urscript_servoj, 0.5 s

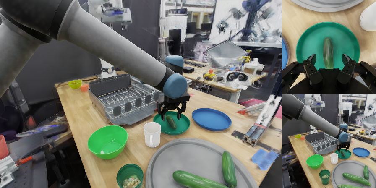R joints -196 -43 79 -125 -90 102, 732 -66 42, -1 0 -100, -89 46 1, 70. Camera 296 -450 448, 51 75 -42, 81 -58 -5
servoj([-3.4148, -0.7576, 1.3858, -2.1901, -1.5721, 1.7806])
rq_move(45)

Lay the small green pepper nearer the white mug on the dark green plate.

servoj([-3.4148, -0.8102, 1.3680, -2.1325, -1.5724, 1.7806])
rq_move(0)
